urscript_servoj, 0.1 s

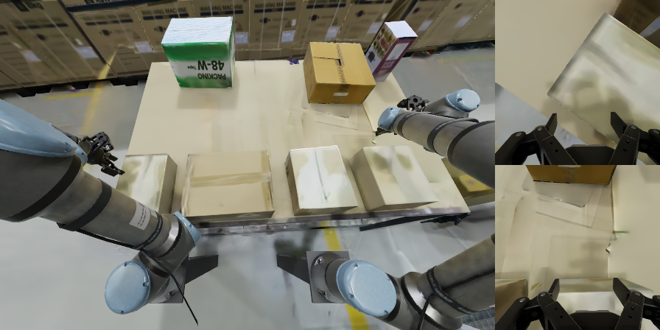R joints -113 -120 -100 -35 98 -25, 587 -660 206, 29 2 -96, 5 -100 0, 88. L joints -37 -108 -118 -49 81 105, 431 585 169, 8 -16 -98, -78 -62 4, 87. Camera 82 -1 905, 44 0 -90, 0 -100 0
servoj([-1.9735, -2.0868, -1.7488, -0.6125, 1.7033, -0.4406]) # right
rq_move(0) # right
servoj([-0.6439, -1.8819, -2.0548, -0.8560, 1.4127, 1.8270]) # left
rq_move(1) # left

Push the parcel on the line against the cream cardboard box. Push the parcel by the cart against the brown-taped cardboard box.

servoj([-0.5571, -1.8859, -2.0323, -0.9660, 1.4139, 2.1911]) # left
